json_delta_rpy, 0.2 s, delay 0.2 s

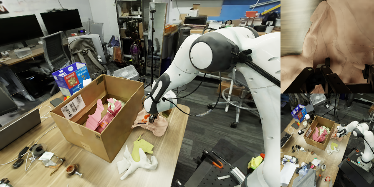R 586 -78 24, 10 4 -99, -35 94 0, 52. Camera 116 389 760, 64 -49 -60, -64 -77 -5

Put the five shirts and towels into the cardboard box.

{"arm": {"position": {"x": -5.0, "y": -2.1, "z": 50.8}, "rotation": {"roll": 0.1, "pitch": 0.1, "yaw": 0.2}, "grip": 0.10}}
